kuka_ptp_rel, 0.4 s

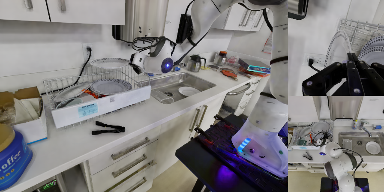R joints 13 21 9 -118 -140 139 46, 707 215 390, 96 -6 -27, -28 -24 -93, 4. Camera -38 701 669, 66 -56 -50, -60 -79 9

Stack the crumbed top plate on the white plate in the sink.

PTP_REL {A1 -0.16, A2 0.02, A3 0.24, A4 -0.03, A5 0.05, A6 -0.08, A7 -0.10}
GRIP(0.0)
